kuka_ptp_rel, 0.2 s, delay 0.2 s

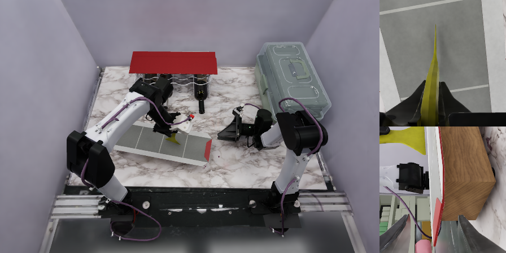R joints 6 114 32 67 -74 68, 281 -100 80, 15 99 -8, 11 -10 -99, 38. L joints -29 95 85 -76 31 82, 248 112 157, -19 -48 -86, -93 37 1, 7. Camera -110 43 852, 49 -1 -87, -1 -100 0

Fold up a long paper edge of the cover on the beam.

R: PTP_REL {A1 1.35, A2 1.13, A3 0.69, A4 2.13, A5 1.28, A6 1.46}
R: GRIP(38.7)
L: PTP_REL {A1 -4.30, A2 0.72, A3 0.42, A4 4.06, A5 -1.99, A6 -4.53}
L: GRIP(0.0)
